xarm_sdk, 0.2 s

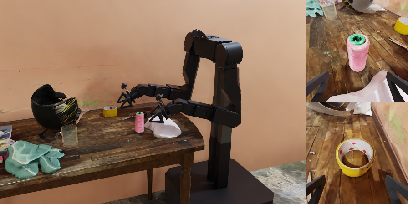R 517 -225 64, 84 -4 -53, -5 -100 0, 99. L 420 110 92, 83 -34 -44, -38 -93 0, 99. Camera 983 1690 794, -32 -88 -34, -94 34 0
right.set_servo_cartesian([517.4, -224.5, 63.9, 179.6, -57.7, -2.6])
right.set_gripper_position(844)
left.set_servo_cartesian([419.6, 110.3, 91.7, 179.7, -63.6, -22.0])
left.set_gripper_position(841)

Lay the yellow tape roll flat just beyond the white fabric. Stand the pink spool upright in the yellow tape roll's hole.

right.set_servo_cartesian([524.3, -224.2, 59.0, 179.6, -57.6, -2.6])
left.set_servo_cartesian([427.9, 107.0, 90.1, 179.6, -63.6, -22.3])
